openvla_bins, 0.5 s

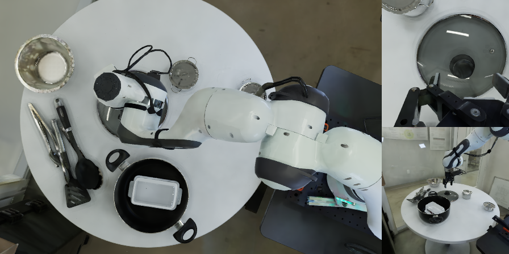R -193 -85 1287, 2 4 100, -16 99 -4, 88. Camera 1393, -1 -5 -100

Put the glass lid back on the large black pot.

128 128 127 128 128 128 255
